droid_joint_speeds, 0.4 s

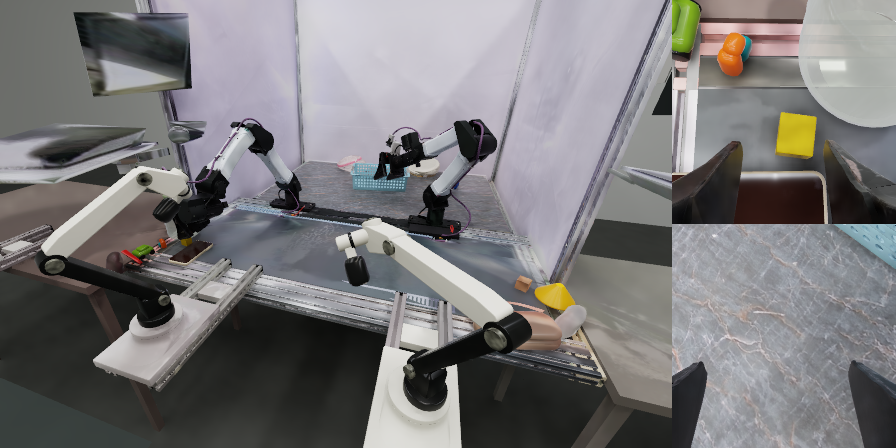R joints 42 56 25 2 -18 6, 186 -61 115, 41 78 -47, 80 -56 -24, 84. L joints 171 128 94 -44 63 73, -419 511 60, 5 89 -45, 100 -3 6, 46. Camera -1119 -234 550, 85 25 -46, 29 -96 0

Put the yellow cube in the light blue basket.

[0.00, 0.00, 0.00, 0.00, 0.00, 0.00, 0.00, -0.06, 0.10, 0.09, -0.07, -0.03, 0.13, 0.45]
